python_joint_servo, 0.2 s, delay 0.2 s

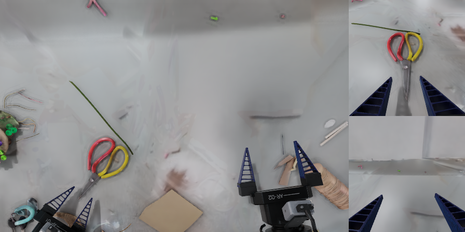R joints 11 -20 5 -134 -9 39 -81, 437 -229 174, 95 13 -27, 14 -99 1, 103. L joints 31 23 8 -125 67 47 145, 284 223 39, 67 -47 -57, -58 -82 0, 54. Camera 571 -5 762, -11 -2 -99, 0 -100 2
right.servo_j([0.194, -0.346, 0.083, -2.347, -0.166, 0.684, -1.414])
right.gripper.move(0.103)
left.servo_j([0.534, 0.398, 0.137, -2.182, 1.175, 0.829, 2.526])
left.gripper.move(0.054)

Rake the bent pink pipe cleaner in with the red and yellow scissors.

left.servo_j([0.547, 0.477, 0.081, -2.152, 1.206, 0.733, 2.519])
